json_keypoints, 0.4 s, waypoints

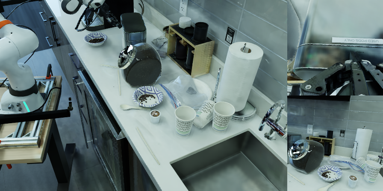R 465 340 203, 66 5 -75, -12 99 -3, 1. Camera 506 -1091 921, 5 76 -65, 100 -6 0
{"arm": {"points": [386.8, 334.3, 292.9, 466.6, 330.2, 202.9, 464.3, 350.6, 202.2]}}

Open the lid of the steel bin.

{"arm": {"points": [399.0, 340.7, 329.1, 477.2, 339.7, 237.5, 474.9, 359.8, 237.6]}}
